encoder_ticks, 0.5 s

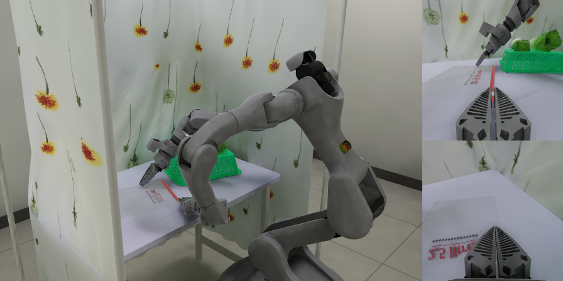R joints 0 6 -43 -53 7 -52 28, 671 179 20, 39 53 -76, 81 -59 0, 0. L joints -22 76 156 -114 -41 -50 42, 420 199 19, 85 -42 -33, -44 -90 0, 9. Camera -590 1395 857, 55 -76 -34, -81 -58 0
2045,2115,1560,1439,2133,1460,2363,0,1800,2915,3823,755,1586,1481,2528,9

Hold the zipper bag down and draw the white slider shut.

2047,2117,1559,1445,2132,1455,2361,0,1800,2915,3823,755,1586,1481,2527,30
